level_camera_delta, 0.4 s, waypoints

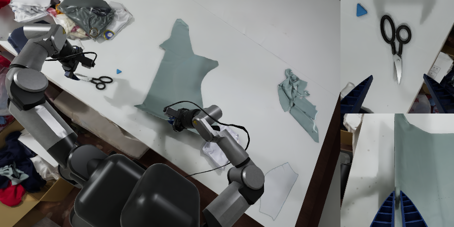R 164 900 179, -38 91 15, 36 0 93, 9. L -324 897 435, 14 99 -3, -21 0 -98, 101. Camera 1019, 17 96 23, 98 -18 0

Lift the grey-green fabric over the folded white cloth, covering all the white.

R639505493500495499491 L500500500500500500501
